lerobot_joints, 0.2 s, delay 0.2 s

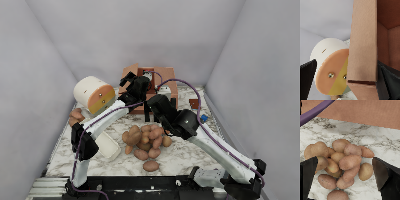R joints 48 75 88 -55 32 28, 276 -113 324, 81 12 -57, 12 -99 -5, 92. L joints -44 123 119 -16 -58 31, 499 43 315, 95 27 -17, 6 -67 -74, 91. Camera -59 -59 851, 62 -3 -78, -5 -100 0
{"right_j1.pos": 48.5, "right_j2.pos": 75.2, "right_j3.pos": 88.4, "right_j4.pos": -54.6, "right_j5.pos": 31.9, "right_j6.pos": 27.6, "right_grip.pos": 100, "left_j1.pos": -43.9, "left_j2.pos": 123.2, "left_j3.pos": 119.5, "left_j4.pos": -16.4, "left_j5.pos": -58.1, "left_j6.pos": 30.6, "left_grip.pos": 99}

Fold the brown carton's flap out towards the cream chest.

{"right_j1.pos": 49.7, "right_j2.pos": 88.7, "right_j3.pos": 104.3, "right_j4.pos": -63.9, "right_j5.pos": 46.9, "right_j6.pos": 24.1, "right_grip.pos": 100, "left_j1.pos": -37.2, "left_j2.pos": 110.3, "left_j3.pos": 112.4, "left_j4.pos": -13.7, "left_j5.pos": -48.1, "left_j6.pos": 33.4, "left_grip.pos": 99}
